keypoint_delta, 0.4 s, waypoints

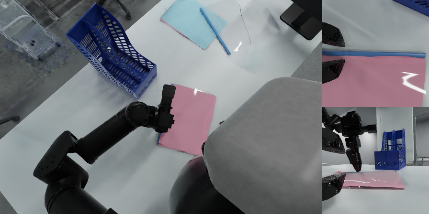R 277 792 106, -97 5 24, 5 100 -1, 41. L 12 839 128, 4 99 14, 97 0 -22, 26. Camera 860, 0 98 22, 100 0 0

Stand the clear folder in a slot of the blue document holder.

R500500501500505497500496499 L500502501484501503515500496
